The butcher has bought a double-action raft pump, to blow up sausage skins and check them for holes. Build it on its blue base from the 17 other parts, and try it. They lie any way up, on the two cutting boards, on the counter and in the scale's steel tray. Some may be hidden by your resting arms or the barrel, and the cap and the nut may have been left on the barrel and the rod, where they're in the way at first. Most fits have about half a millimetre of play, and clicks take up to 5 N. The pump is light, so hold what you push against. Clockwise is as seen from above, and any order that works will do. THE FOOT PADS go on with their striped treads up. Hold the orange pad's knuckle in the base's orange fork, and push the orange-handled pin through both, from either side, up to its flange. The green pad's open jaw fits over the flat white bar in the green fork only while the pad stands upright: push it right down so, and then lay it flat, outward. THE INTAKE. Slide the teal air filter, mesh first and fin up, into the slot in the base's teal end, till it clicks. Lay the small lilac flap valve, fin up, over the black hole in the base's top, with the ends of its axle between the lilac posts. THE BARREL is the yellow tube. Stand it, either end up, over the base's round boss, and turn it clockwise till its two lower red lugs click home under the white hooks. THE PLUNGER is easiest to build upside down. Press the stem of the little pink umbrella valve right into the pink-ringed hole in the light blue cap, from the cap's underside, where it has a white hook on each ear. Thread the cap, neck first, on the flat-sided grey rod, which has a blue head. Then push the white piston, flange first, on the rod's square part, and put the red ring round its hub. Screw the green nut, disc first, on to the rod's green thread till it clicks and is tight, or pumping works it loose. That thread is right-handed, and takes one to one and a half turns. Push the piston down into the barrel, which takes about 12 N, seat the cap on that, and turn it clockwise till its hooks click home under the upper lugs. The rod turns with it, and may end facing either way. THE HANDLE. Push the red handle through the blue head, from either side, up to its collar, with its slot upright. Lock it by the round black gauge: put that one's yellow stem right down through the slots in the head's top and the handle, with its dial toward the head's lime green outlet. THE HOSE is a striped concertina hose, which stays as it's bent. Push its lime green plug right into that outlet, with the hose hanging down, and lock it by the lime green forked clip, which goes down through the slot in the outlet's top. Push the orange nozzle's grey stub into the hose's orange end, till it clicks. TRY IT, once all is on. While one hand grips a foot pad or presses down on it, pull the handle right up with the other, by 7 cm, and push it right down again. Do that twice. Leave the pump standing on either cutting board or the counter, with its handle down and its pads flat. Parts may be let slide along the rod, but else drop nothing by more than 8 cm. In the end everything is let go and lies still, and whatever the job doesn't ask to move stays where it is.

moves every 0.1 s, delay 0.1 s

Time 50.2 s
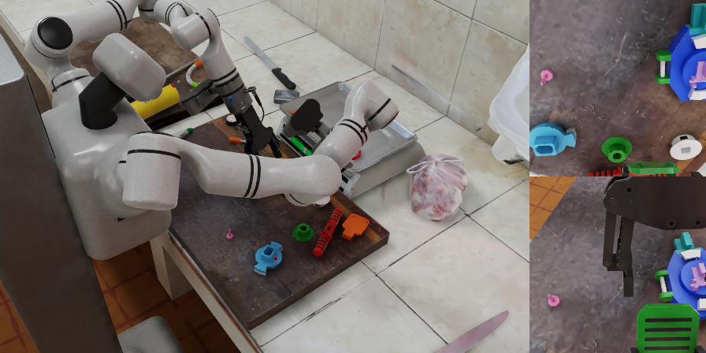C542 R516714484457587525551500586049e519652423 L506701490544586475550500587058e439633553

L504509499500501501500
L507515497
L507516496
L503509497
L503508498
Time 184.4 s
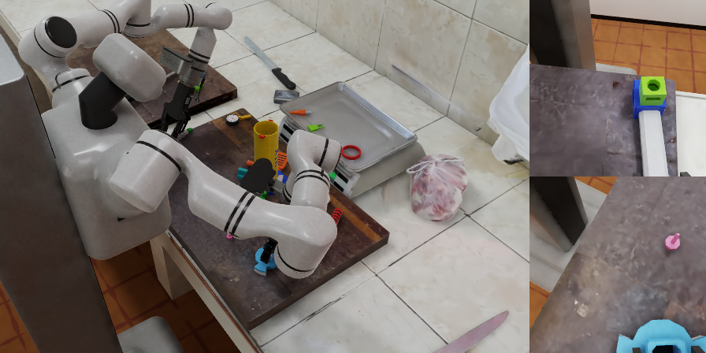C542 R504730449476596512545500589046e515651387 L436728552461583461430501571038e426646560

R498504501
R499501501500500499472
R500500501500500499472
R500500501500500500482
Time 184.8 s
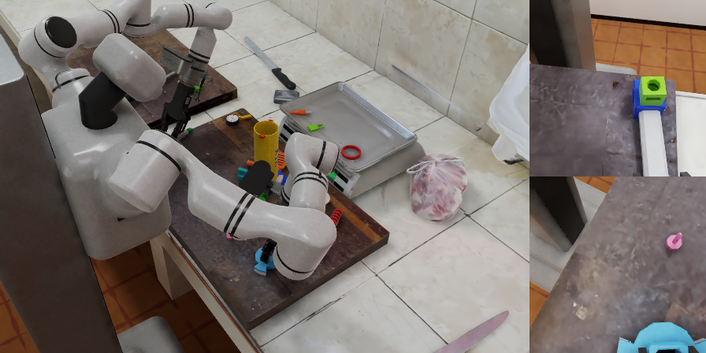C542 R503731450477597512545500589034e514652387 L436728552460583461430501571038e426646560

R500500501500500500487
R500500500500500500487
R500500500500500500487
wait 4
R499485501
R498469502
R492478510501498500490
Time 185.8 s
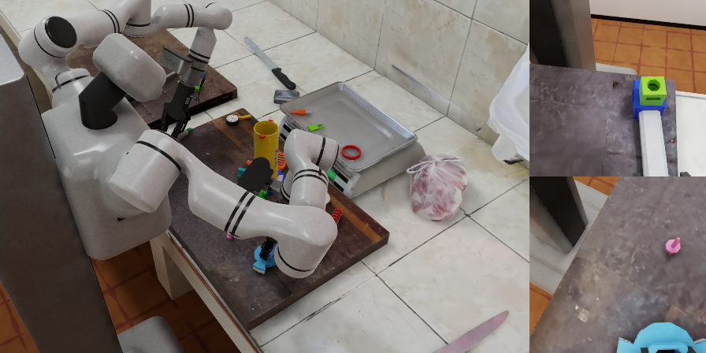C542 R503727450476596512546500589032e515651388 L436728552460583461430501571038e426646560

R487495515
R484502516
R487502515501498500490
R492501509
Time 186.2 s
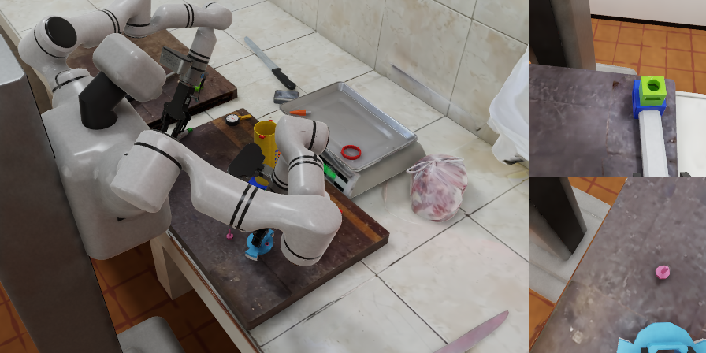C542 R498724455476596512544500590032e517649392 L436728552460583461430501571038e426646560

R493501508
R494502507
R493501507
R495501506501498500490
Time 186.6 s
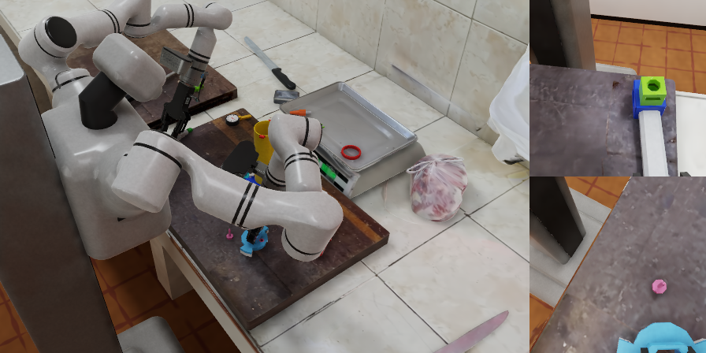C542 R496725458476596512544500590032e518651395 L436728552460583461430501571038e426646560

R495501506
R495501506
R495501506
R496501504
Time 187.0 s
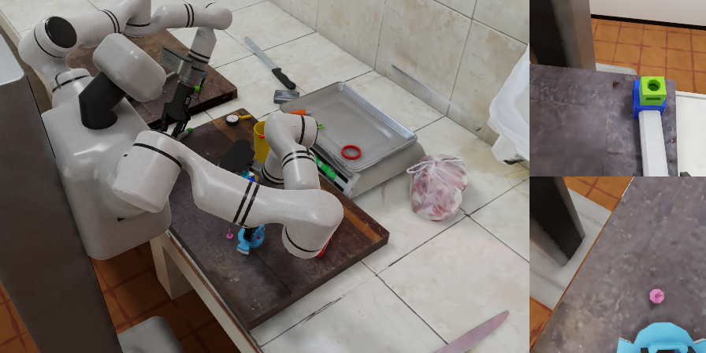C542 R494725460476596512542499591032e518652397 L436728552460583461430501571038e426646560

R498500502
hold
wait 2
R487495506
R474489512
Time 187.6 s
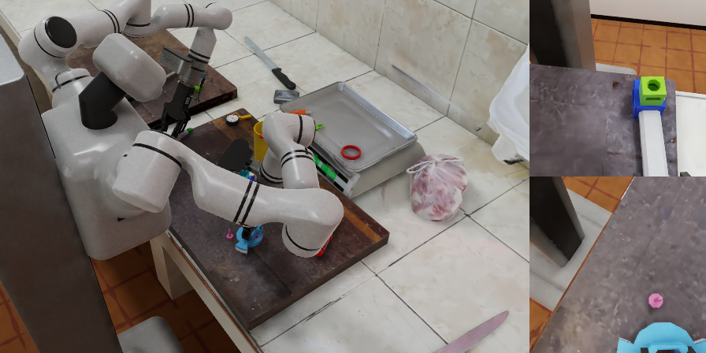C542 R492725461476596512543499590032e518652399 L436728552460583461430501571038e426646560

R480491509
R483492508500497500490
R479491509
R476491511
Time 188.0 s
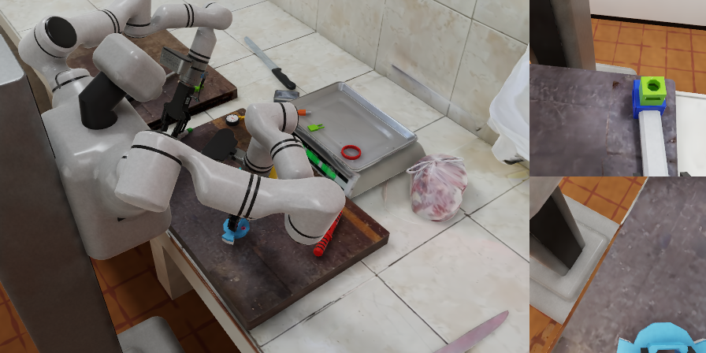C542 R484722465476596512543500590032e519652405 L436728552460583461430501571038e426646560

R481495508
R490502504
R496508501
R499509500
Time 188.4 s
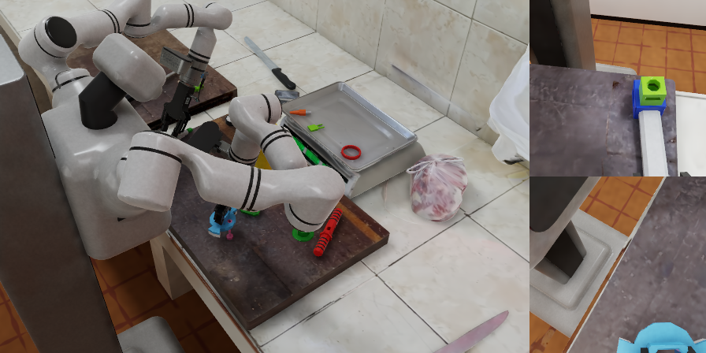C542 R478721468476596512541500591032e520652411 L436728552460583461430501571038e426646560

R499507500
R499506501
R500506500
R500506500
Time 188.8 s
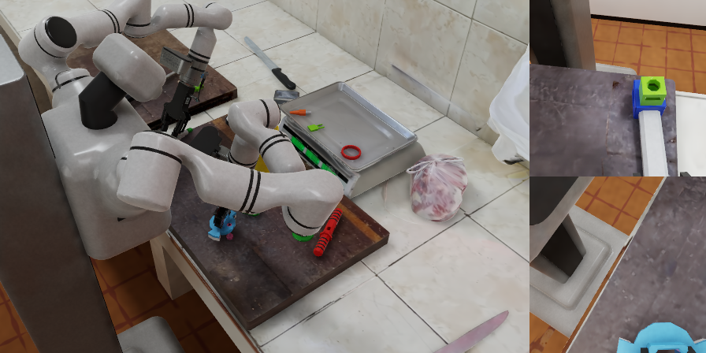C542 R478724468476596512541499591032e519654411 L436728552460583461430501571038e426646560

R500506500
R500506500
R500507500
R500507500
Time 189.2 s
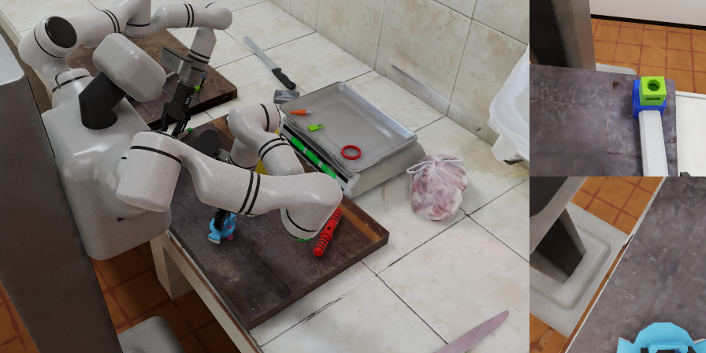C542 R477726468476596512541499591032e519655410 L436728552460583461430501571038e426646560

R500506500
R500506500
R500507500
R501506500
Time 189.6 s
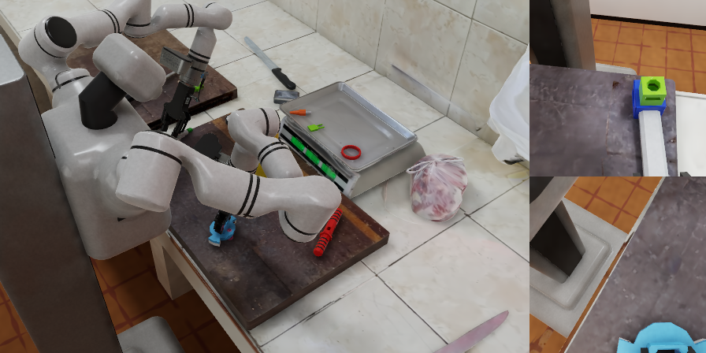C542 R477728468476596512541499591032e518657410 L436728552460583461430501571038e426646560

R501505500
R500503500
R500502500
R500502500
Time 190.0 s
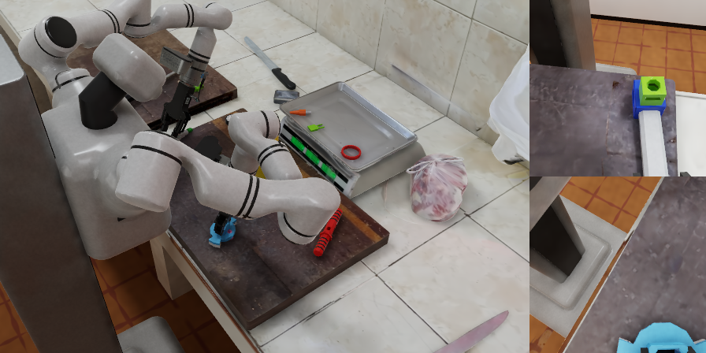C542 R477729468476596512541499591032e518658410 L436728552460583461430501571038e426646560

R500502500
R501502500
R501502499
R501502499
R501502499
R501502499
R501502499
R501502499
R501502499
R501502499
R501502499
R501502499
R501488499
R501473499
R502463501
R502463499
R502478499
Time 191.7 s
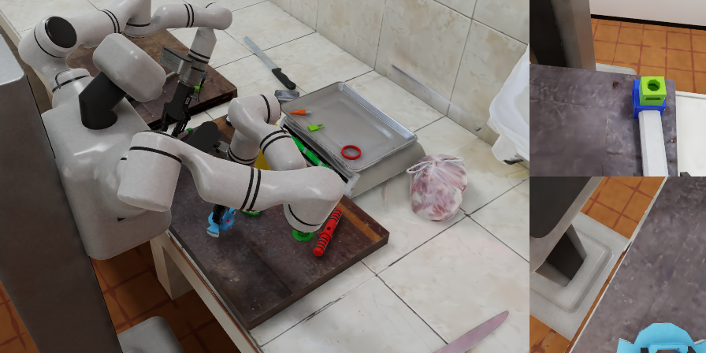C542 R477719468475596512542500591032e520652412 L436728552460583461430501571038e426646560

R502493499
hold
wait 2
L492501492
L486502486500499501500
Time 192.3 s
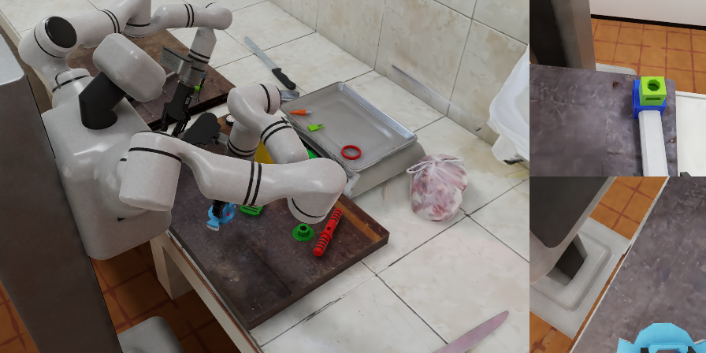C542 R477715468476596512541500591032e521649412 L436728551460583461430500571038e425646560

L484502487
L489505492
L493508494
L496508495
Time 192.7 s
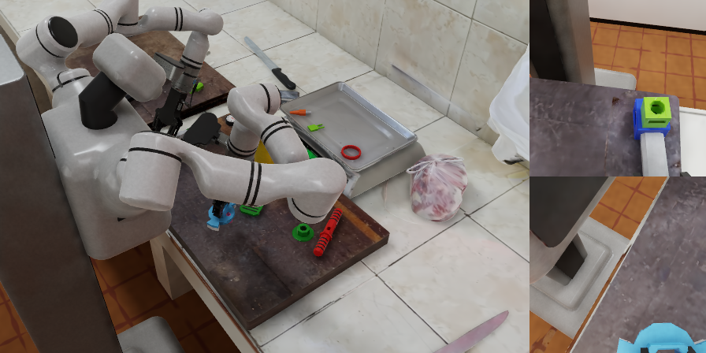C542 R477715468476596512541500591032e521649412 L431730547460583460430500571038e418647564

L497507496
L498505498
L497505498
L497506497
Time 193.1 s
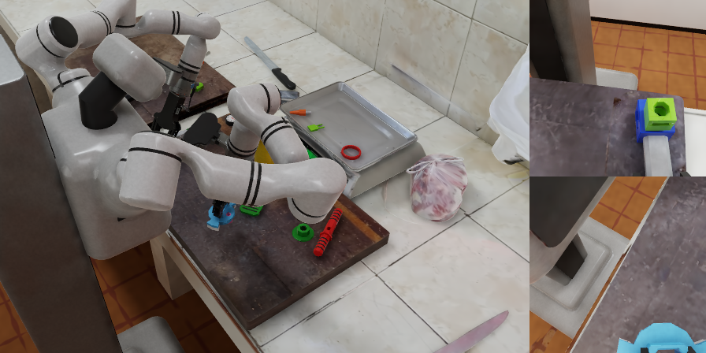C542 R478715468476596512541500591032e521649412 L430732546460583460429500571038e416649564

L496507497
L497506497
L498503499500500500472
L499501499500500500472
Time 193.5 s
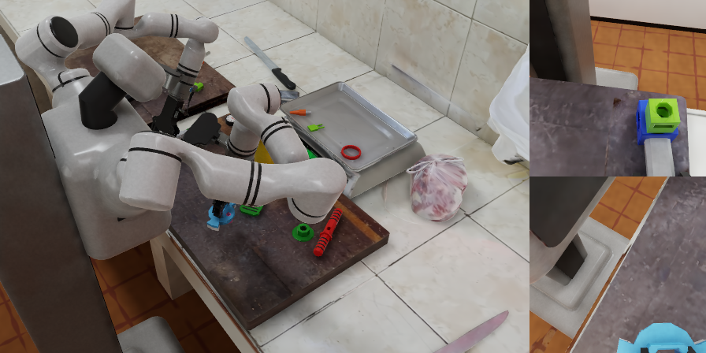C542 R478715468476596512541500591032e521649412 L429734545460583460429500571033e415650564

L500500500500500500482
L500500500500500500487
L500501500500500500487
L500501500500500500487
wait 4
L502485498499501499490
L504471497498501497490
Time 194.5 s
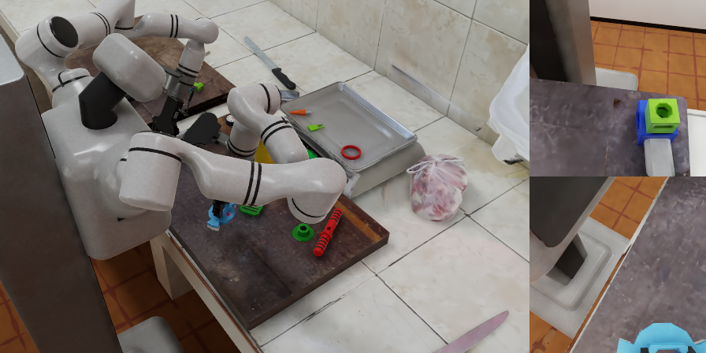C542 R478715468476596512541500591032e521649412 L429733544460582460430500571024e415650564

L504471498498501497490
L510478493494502493490
L519480483489503488490
L521482480487503486490
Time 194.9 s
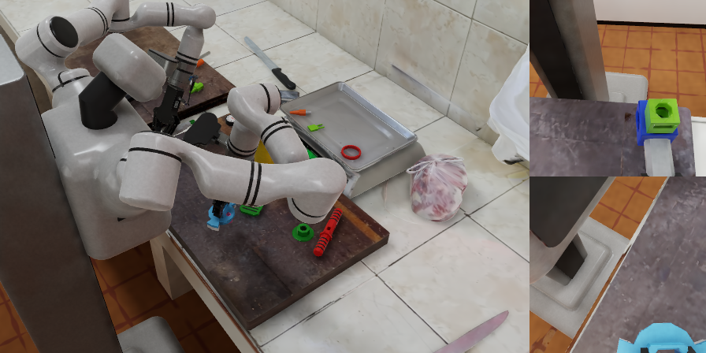C542 R478715468476596512541500591032e521649412 L433724541466583455432511572024e412646566

L520485481487503486490
L521487481488503485490
L522488480488502485490
L521488480488502485490
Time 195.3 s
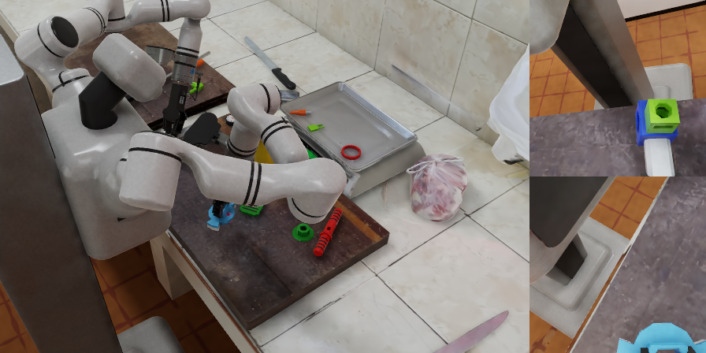C542 R478715468476596512541500591032e521649412 L442718533480579442441538571024e409647567

L521488479488502485490
L521489479488502484490
L521490479488502484490
L521490479489502484490
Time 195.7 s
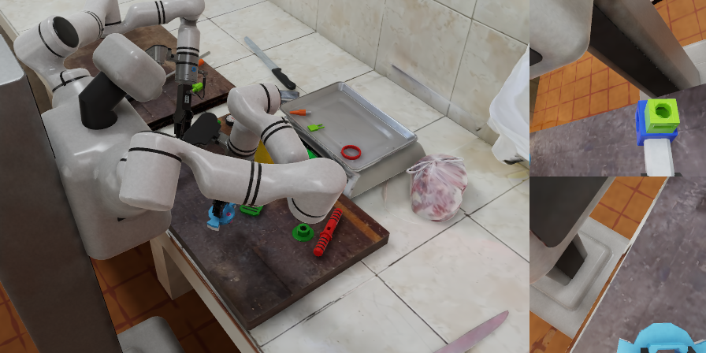C542 R478715468476596512541500591032e521649412 L450714525495571430455561565024e407650566

L522490479489502484490
L513493487494516473490
L504497495499529461490
L500499499502533458490
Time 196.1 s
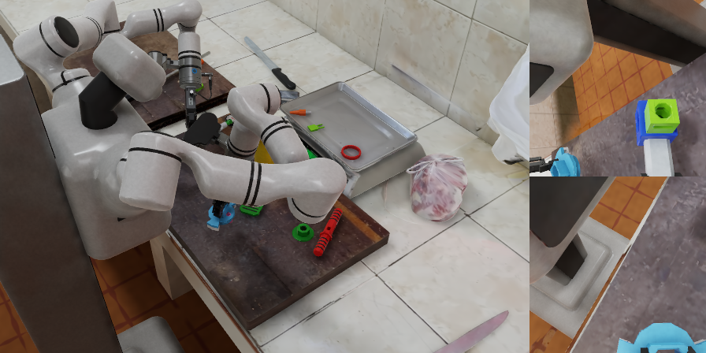C542 R478715468476596512541500591032e521649412 L457711519504562422493578562024e406655565

L499499498502533459490
L500498498503533459490
L499498499503533459490
L499498499502533458490
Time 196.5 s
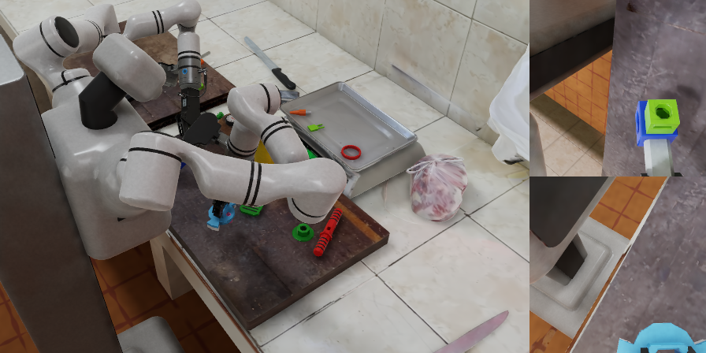C542 R478715468476596512541500591032e521649412 L457711519504562422560561552024e406658564

L499499499502533459490
L509496491498518470490
L517494484492504482490
L512495487493501490490
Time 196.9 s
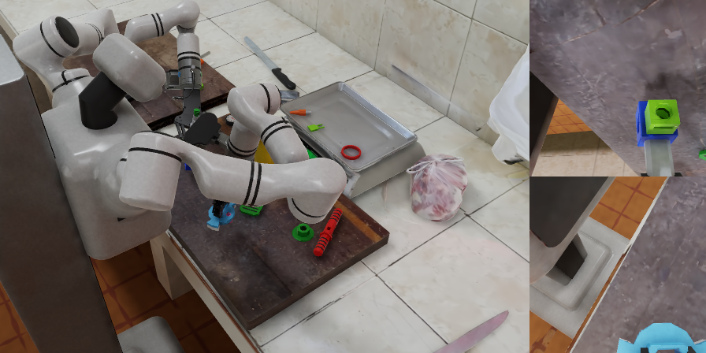C542 R478715468476596512541500591032e521649412 L459711517508559420598512518024e405661562

L510501489495500493490
L512505490495500491490
L509505491495500493490
L504505496497500498490
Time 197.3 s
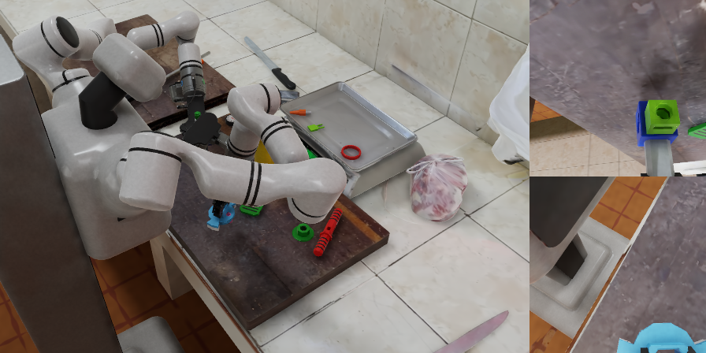C542 R478715468476596512541500591032e521649412 L464712512514552416599501517024e405665559

L501506499
L500507500
L500507499
L501506499
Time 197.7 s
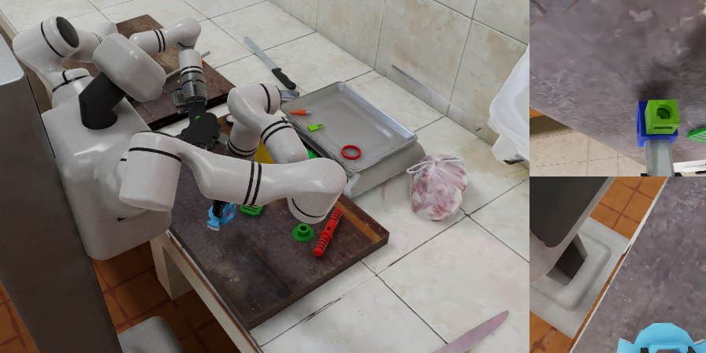C542 R478715468476596512541500591032e521649412 L464715512514550415599501517024e406667558

L501504499
L501504500
L500505500
L500503500
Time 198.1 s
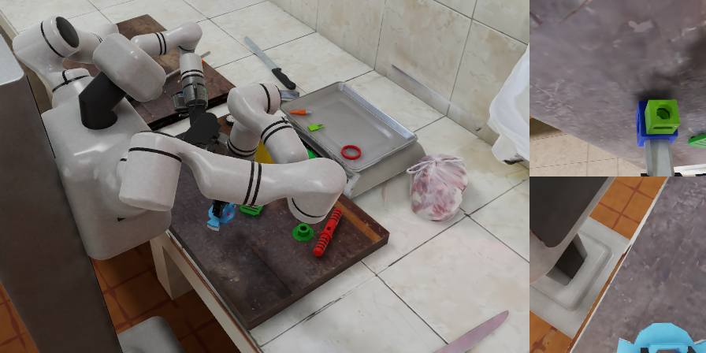C542 R478715468476596512541500591032e521649412 L464718512514550415599501517024e407667558

L500500500500500499514
L500499500500500499510
L500499500500500500507
hold
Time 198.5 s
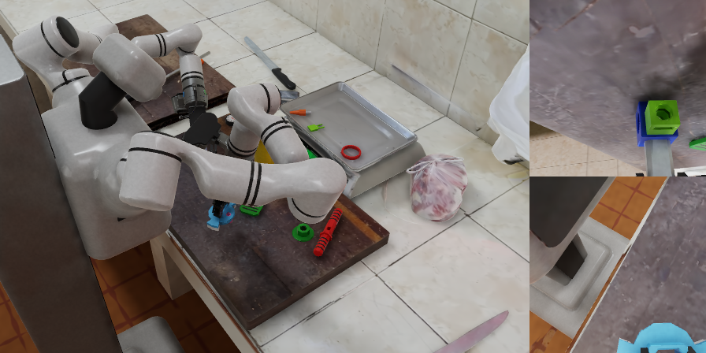C542 R478715468476596512541500591032e521649412 L464718512514550415599500517033e407668557

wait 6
R500493503506499504490 L498490511499498501500
R500486506511499508490 L495480522499496502500
R501488503509501507490 L495483523500495503500
R501488503510501507490 L494480519498492505500
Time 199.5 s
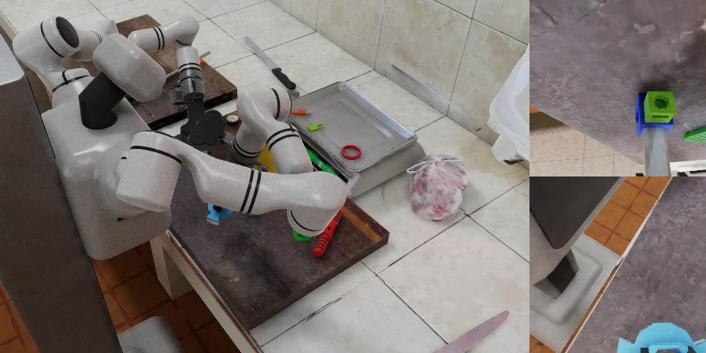C542 R478711470469593520540493591032e520650405 L463713516516549415598503520033e406665559

R500485505513500509490 L493473518496489508500
R500489502509502507490 L492478515497491506500
R500487504510502508490 L493477513496489507504
R500481507515500510490 L493471513494486510500
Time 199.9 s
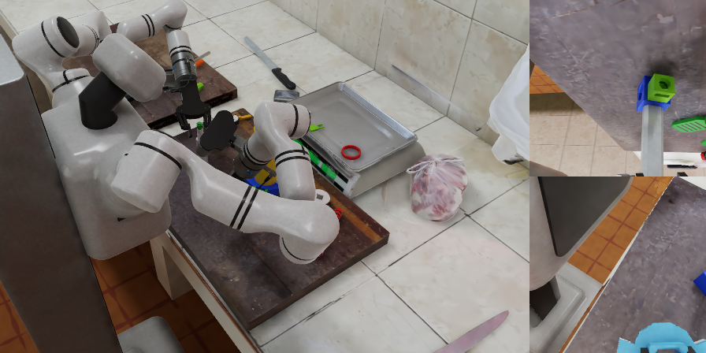C542 R477706472461585535540482590032e516654393 L461704522523547415594514533033e400661562

R501480507516502512490 L494468511492486509500
R500480507516502513490 L497469507491486508500
R499479507516502513490 L501472501488487508500
R500479508516502512490 L504473498487488507500
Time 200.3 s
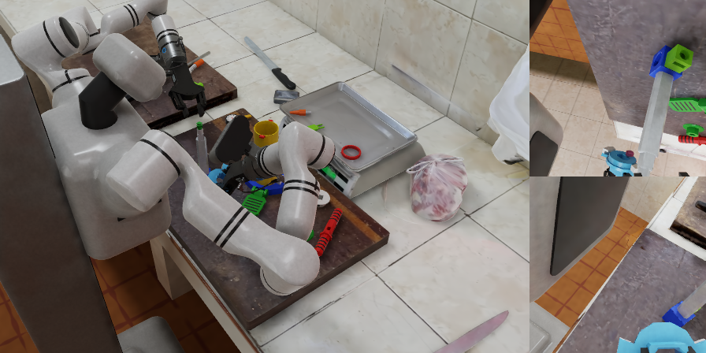C542 R478697475449568553543467584032e508660384 L460690525534540415582532547036e391659563

R500479508516501512490 L508475492486489506500
R500478508516501512490e479526500 L510475488485489505500
R500478508517502512490e478527503 L511476486484490504500
R498478508518501512490 L511476485483491504500
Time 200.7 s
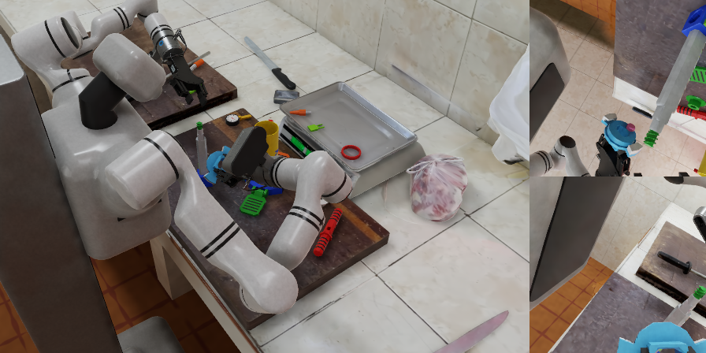C542 R478688478441545567550455574032e500669381 L463679522544526414570550551036e385662561

R499478507517501513490 L512477484482493505500
R500477508517501513490 L513477484482494505500
R501477508517501512490 L515480481482495505500
R500477508517501511490 L516483477481497505500
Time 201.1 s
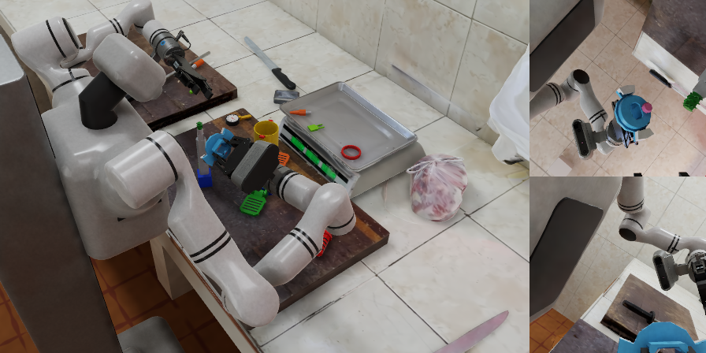C542 R478679481437518575558446561032e493677384 L469669515552508415560567543036e382667558

R500486505510501507490 L510491485488499503500
R500489503507501506490 L510496486492500502500
R501488503508501506490 L512499484493501504500
R500489504509501506490 L511499482493501503500
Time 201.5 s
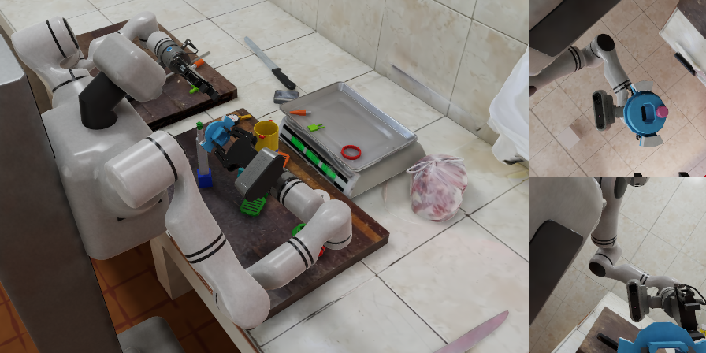C542 R478673483437500577564443552032e490682388 L473666509553497415555577532036e383672554

R500491503507501505490 L509499486494501502500
R500494502504500503490 L506500491496501502500
R500497501 L506501492497501502500
L506502493497500501500e506508494
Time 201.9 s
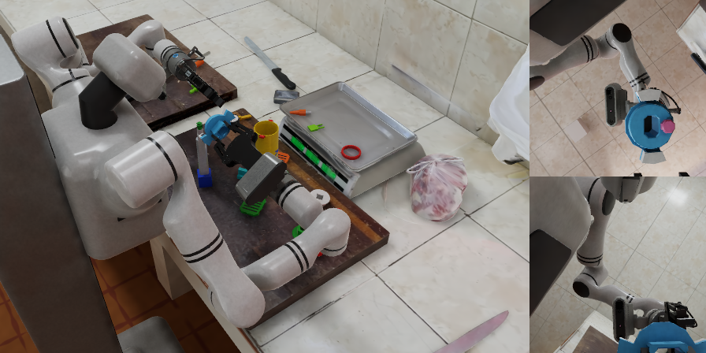C542 R479670484437491577567443547032e488684390 L476665504552493415553581525036e386675552

L505502493497501501500e506508494
L504500494
L505501494498501501500
L505502493498501502500
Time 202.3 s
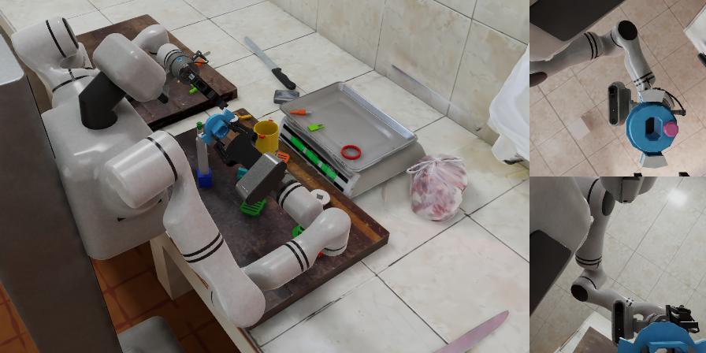C542 R479670484437490577567443547032e488684390 L478665501551490414553582522036e388676551

L504502495
L502501498
L501501498
L501501499
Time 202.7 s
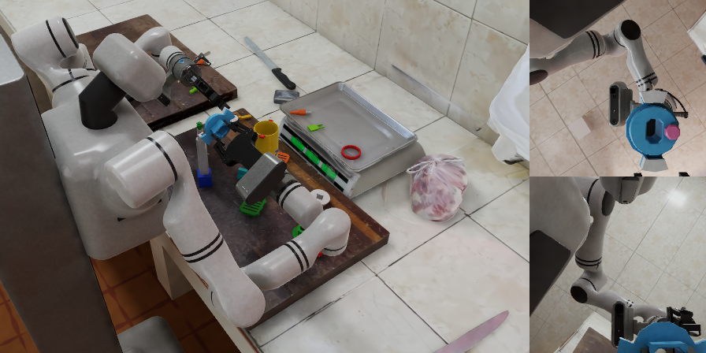C542 R479670484437490577567443547032e488684390 L479666500550490414552583520036e389677550

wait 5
L505500492499500500500
L508499486
L508497484499501499500
L504497492
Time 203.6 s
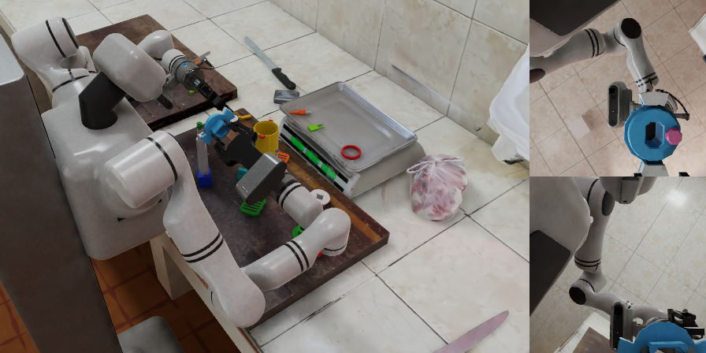C542 R479670484437490577567443547032e488684390 L481666496550489414551584519036e390678549

L503498493
L504498492
L504498492
L503498493
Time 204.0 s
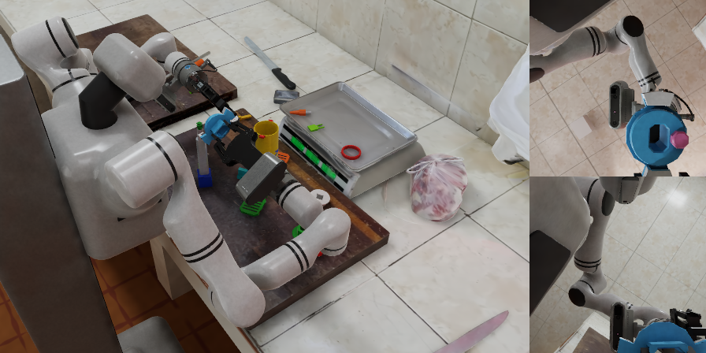C542 R479670484437490577567443547032e488684390 L483665493550489414551584519036e391679549

L502499495
L502499495
L503499495
L503498493
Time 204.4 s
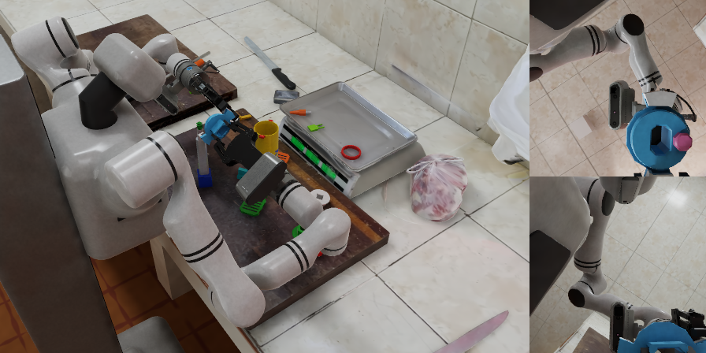C542 R479670484437490577567443547032e488684390 L484665492550489414552584519036e392679548

L501499495500500500478
L500499498500500499478
L499500500500500499485
L499499500500500500487
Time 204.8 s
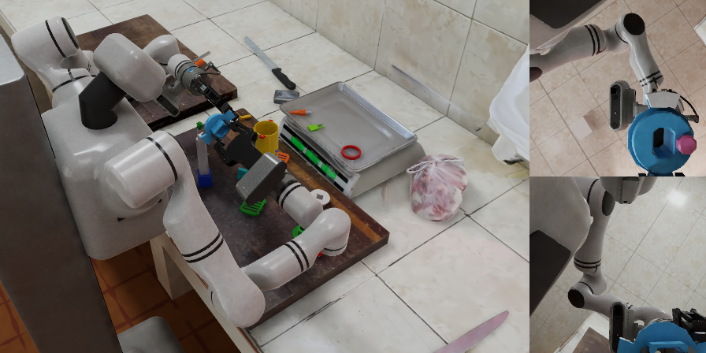C542 R479670484437490577567443547032e488684390 L485665490550488414552583519028e392680548

L499499500500500500487
L499500500500500500487
hold
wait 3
R501500500500500500514
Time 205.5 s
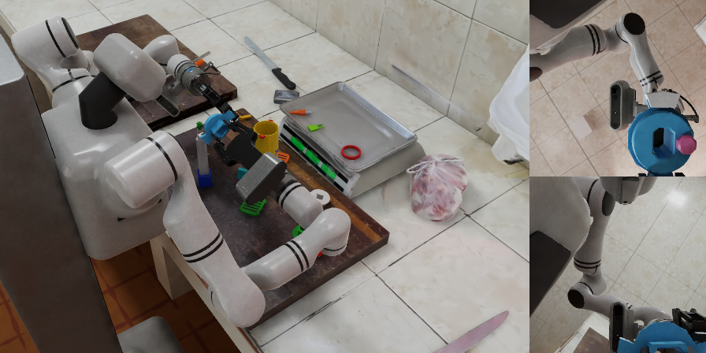C542 R478670484437490577567443547032e488684390 L485665490550488414552583519028e392680548

R501500500500500500510
R500500500500500500507
hold
hold
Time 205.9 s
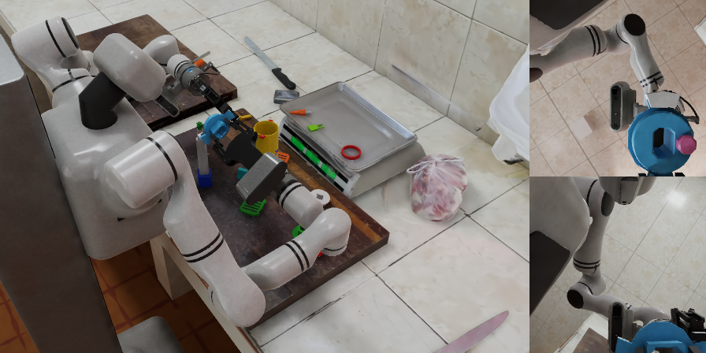C542 R479670484437490577567443547041e488684390 L485665490550488414552583519028e392680548

hold
R507501491
R514502483
R518503479
R518504479
R520512488492502502521 L498501505506500505490
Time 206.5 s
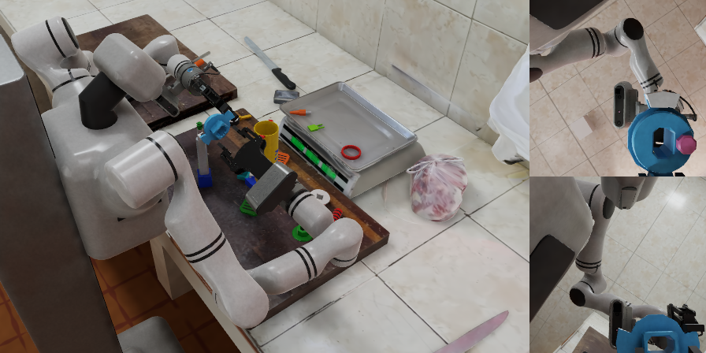C542 R484671477437490577567442547041e490682388 L485665490550488414552583519028e392679549

R522520499485503503521 L496503511512500510490
R522524503482503502513 L495503514516500511490
R522524503482504502500 L495504514517500512490
R522524503482505502500 L495504514517500511490
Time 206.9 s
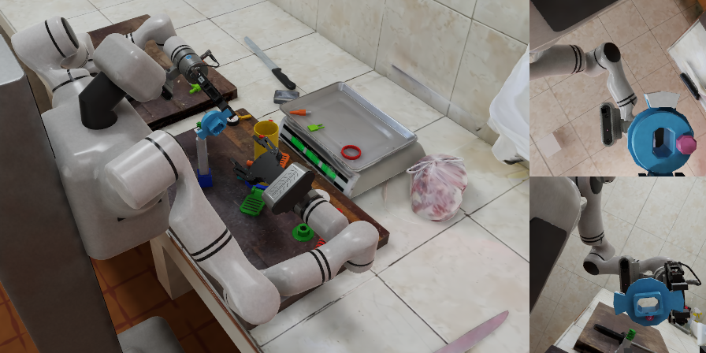C542 R492678476441503580571456554061e495677386 L483666493550509414539586531028e391670556

R523525503482506503500 L496505515517500511490
R523524503483507503500 L496506515517499512490
R523524502483507502500 L495505515517499512490
R523524502484508502500 L494506515517500511490e512463513
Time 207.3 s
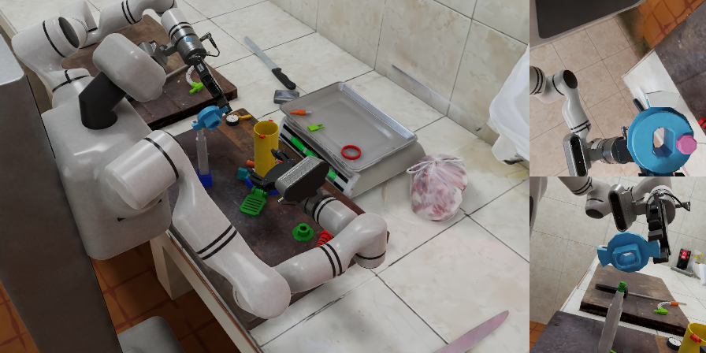C542 R501688477447520582578474557061e499673384 L481668499547536419524583551028e392654566

R523524503484509502500e505495501 L494507515518500511490e515465509
R522525503485509503500e504497501 L495505514517499511490
R522523503486509502500 L495505514517499511490
R523524502485511502500 L495506515517499511490
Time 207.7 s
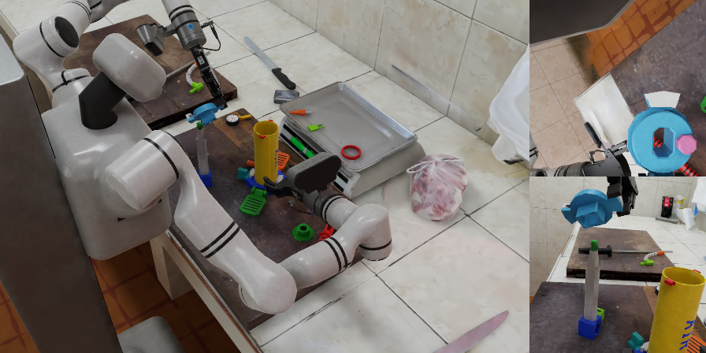C542 R509697478455535582585488551061e501671384 L479671504541558429511574567028e397641569

R523523503486512502500 L496505515517499511490
R522524503487512502500 L496504515517498511490
R522524502487512502500 L497504515517498510490
R523523502488513501500 L497504515517498510490
